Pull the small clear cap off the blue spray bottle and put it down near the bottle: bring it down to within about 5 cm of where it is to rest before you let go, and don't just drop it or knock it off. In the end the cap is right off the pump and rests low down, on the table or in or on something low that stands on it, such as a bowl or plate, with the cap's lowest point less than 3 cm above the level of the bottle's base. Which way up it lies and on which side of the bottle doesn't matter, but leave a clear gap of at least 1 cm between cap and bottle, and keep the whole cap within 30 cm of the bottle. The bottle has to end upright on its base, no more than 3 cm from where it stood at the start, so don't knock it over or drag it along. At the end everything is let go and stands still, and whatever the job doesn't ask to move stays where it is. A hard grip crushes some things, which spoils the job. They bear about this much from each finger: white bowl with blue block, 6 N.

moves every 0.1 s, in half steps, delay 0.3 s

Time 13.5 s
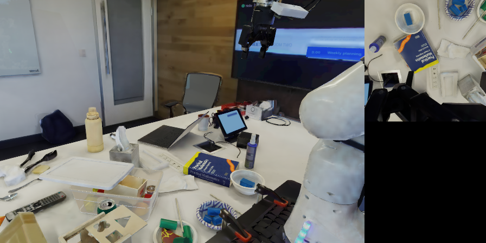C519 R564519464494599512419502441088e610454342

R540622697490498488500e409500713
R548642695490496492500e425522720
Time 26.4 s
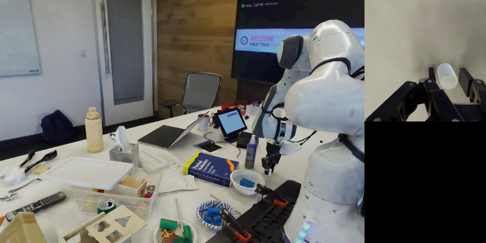C519 R619661516500600500420500439038e606508442

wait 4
R500480496498500500516
R500460496498500500516
R500420496498500500532
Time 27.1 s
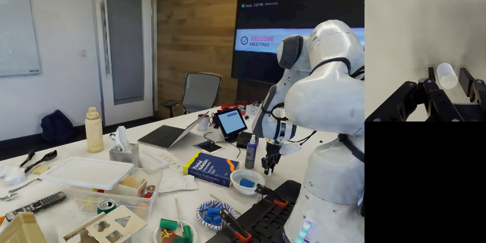C519 R619661516500600500420500439038e605508442

R500384492498500500523
R498364486496500500531
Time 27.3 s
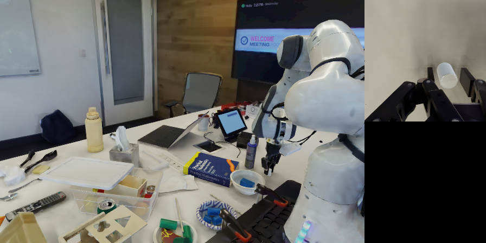C519 R619660517500600500420500439045e605508442

R497356478494500500522
R495394472492500502514
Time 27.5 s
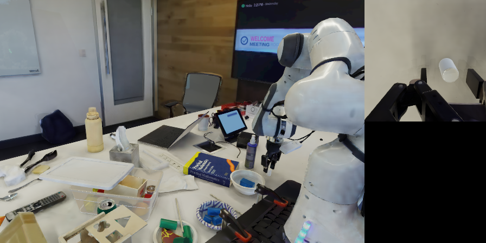C519 R619656518500600502420501439061e605505441

R495434468492500502505
R495472468492500502500
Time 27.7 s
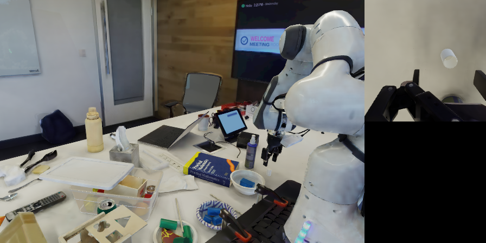C519 R619648520501600503421502439079e605499439

R497492472492500500500
R497498476492500500500
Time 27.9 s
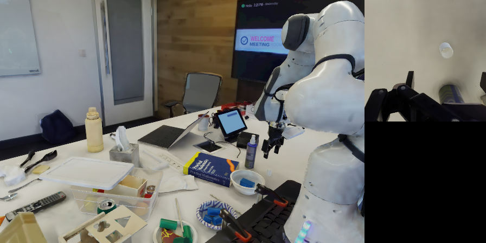C519 R619640520501600503421502439088e604493437

R499496482494500500500
R500492488
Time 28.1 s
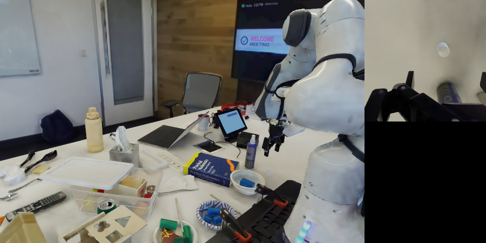C519 R619637518501600502420502439088e604490435

R502490492
R502490496
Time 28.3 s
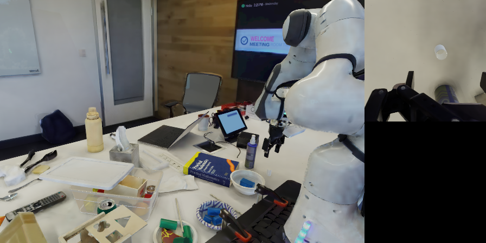C519 R619638517500600501421501439088e604490435

R502494498
hold
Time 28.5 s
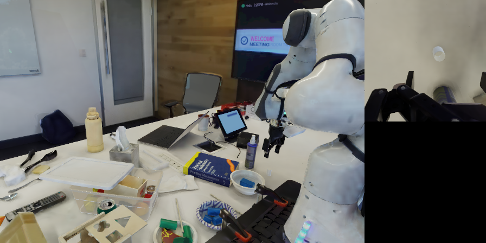C519 R619638516500600500421500439088e604490435

hold
hold
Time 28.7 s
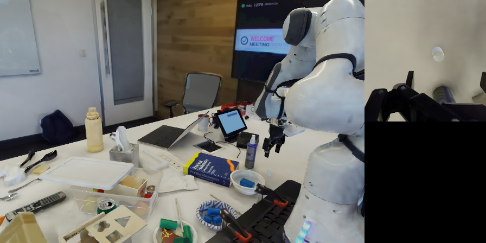C519 R619637516500600500420500439088e604489434

hold
hold
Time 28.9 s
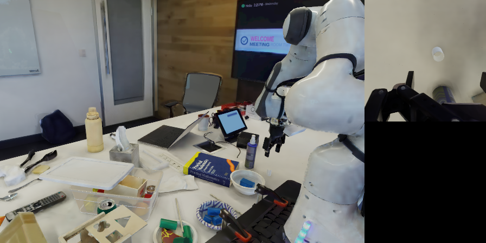C519 R619636516500600500420500439088e604489434

hold
hold
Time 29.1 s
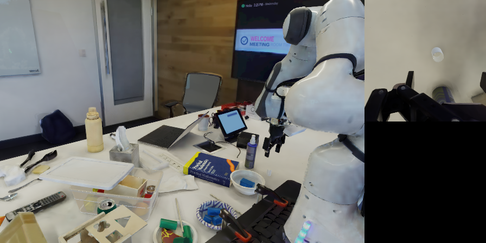C519 R619636516500600499421500439088e604489434

hold
hold
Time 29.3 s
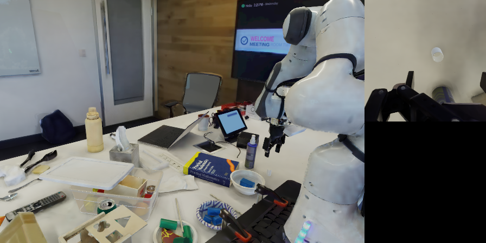C519 R619636516500600499421500439088e604489434

hold
hold
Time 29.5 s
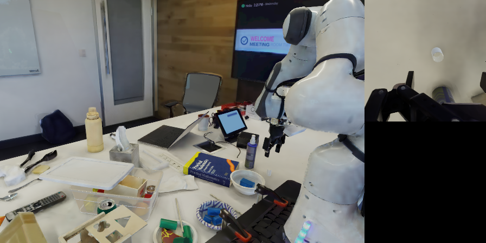C519 R619636516500600499421500439088e604489434

hold
hold
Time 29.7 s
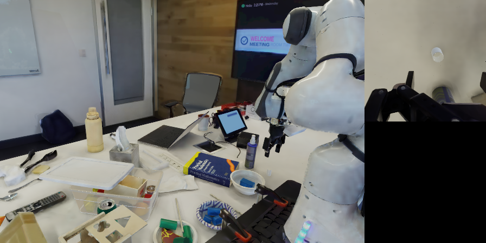C519 R619636516500600499421500439088e604489434

hold
hold
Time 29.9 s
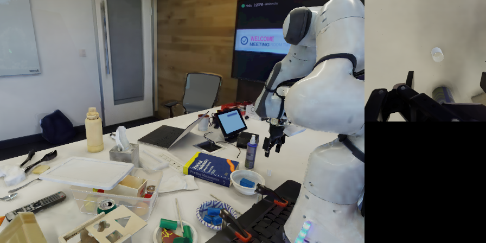C519 R619636516500600499421500439088e604489434

done
